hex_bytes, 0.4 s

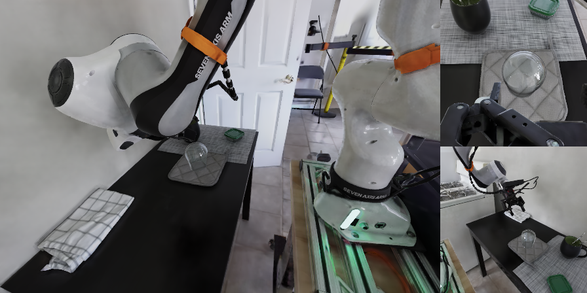R -138 276 497, 25 66 70, 94 0 -34, 84. Camera 479, -2 54 84, 100 4 0

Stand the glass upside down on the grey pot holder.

done
